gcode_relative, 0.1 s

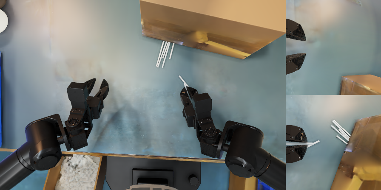R 366 -123 44, 66 16 -73, 25 -97 1, 4. L 388 203 79, 69 -5 -72, -8 -100 0, 29. Camera 298 -3 871, 5 5 -100, 2 -100 -5

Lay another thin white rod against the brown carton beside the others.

T1 G91 G1 X13.2 Y2.2 Z-0.2 A-0.3 B-0.3 C-2.3 S0.0
T2 G91 G1 X0.0 Y0.0 Z0.0 A0.0 B0.0 C0.0 S29.9
